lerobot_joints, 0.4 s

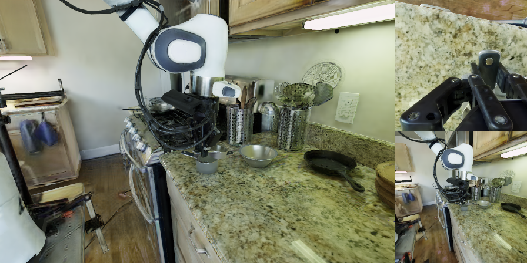R joints 5 2 -10 -137 7 135 -17, 479 -22 127, -6 9 -99, -11 99 10, 25. Camera 219 -484 374, 45 83 -33, 87 -49 -4
{"j1.pos": 5.3, "j2.pos": 2.5, "j3.pos": -9.9, "j4.pos": -136.7, "j5.pos": 7.4, "j6.pos": 135.4, "j7.pos": -16.9, "grip.pos": 28}

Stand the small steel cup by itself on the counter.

{"j1.pos": 5.7, "j2.pos": 4.7, "j3.pos": -10.4, "j4.pos": -148.4, "j5.pos": 4.6, "j6.pos": 159.7, "j7.pos": 2.3, "grip.pos": 0}
